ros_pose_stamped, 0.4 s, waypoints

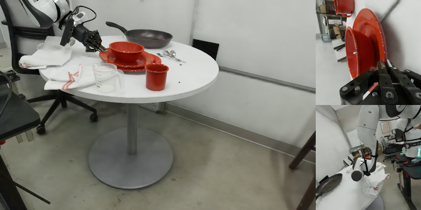R 630 1 45, 29 -83 -48, -16 45 -88, 6. Camera -1 -801 357, 70 50 -52, 62 -78 7
pose: {position: {x: 0.6299, y: 0.0013, z: 0.0451}, orientation: {x: -0.145, y: 0.848, z: -0.503, w: 0.085}}
gripper: {position: 0.0064}

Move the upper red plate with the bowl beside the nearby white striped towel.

pose: {position: {x: 0.6286, y: 0.0034, z: 0.0933}, orientation: {x: -0.139, y: 0.801, z: -0.574, w: 0.097}}
gripper: {position: 0.0000}
